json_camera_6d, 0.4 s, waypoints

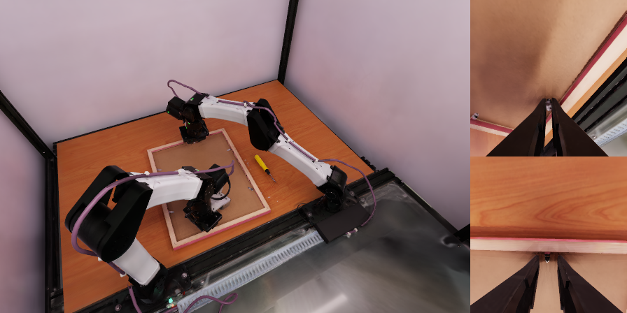R -168 -66 1053, -12 38 92, 92 -30 25, 24. L -96 222 808, -1 65 76, 76 50 -42, 7. Camera 782, 0 -65 -76
{"right": {"position": [-0.168, -0.066, 1.053], "rotation": [-0.365, -0.876, 0.316, 0.923, -0.296, 0.247], "gripper": 0.024}, "left": {"position": [-0.096, 0.222, 0.808], "rotation": [0.651, -0.573, 0.498, 0.759, 0.495, -0.422], "gripper": 0.007}}

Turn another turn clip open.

{"right": {"position": [-0.168, -0.066, 1.050], "rotation": [-0.364, -0.876, 0.316, 0.923, -0.294, 0.247], "gripper": 0.000}, "left": {"position": [-0.098, 0.226, 0.808], "rotation": [0.666, -0.551, 0.502, 0.745, 0.509, -0.430], "gripper": 0.000}}
